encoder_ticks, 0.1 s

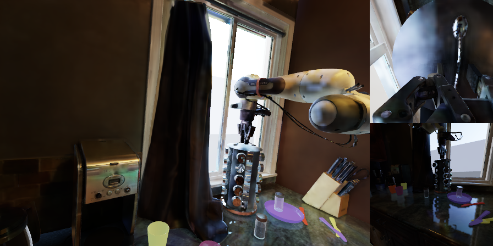R joints -12 36 -3 -51 1 88 -88, 701 -179 364, 1 0 -100, -95 30 -1, 36. Camera 52 587 523, 86 -51 -9, -50 -86 8
1907,2454,2012,1463,2064,3050,1051,36

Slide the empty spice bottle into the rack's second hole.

1907,2441,2009,1440,2063,3057,1049,36
